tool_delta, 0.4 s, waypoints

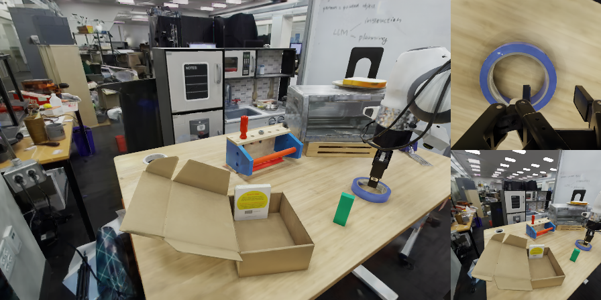R 437 354 523, 1 100 -1, -64 -1 -76, 48. Camera 422, 1 45 89, 100 -2 0

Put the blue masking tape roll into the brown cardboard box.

R496502550500498500499
